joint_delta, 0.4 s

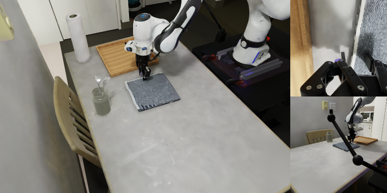R joints -3 38 -8 -108 10 147 -20, 618 -122 32, 1 1 -100, -2 100 1, 44. Camera 964 632 803, -28 -60 -75, -90 43 0

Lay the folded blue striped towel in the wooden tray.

R502512499489504520504499
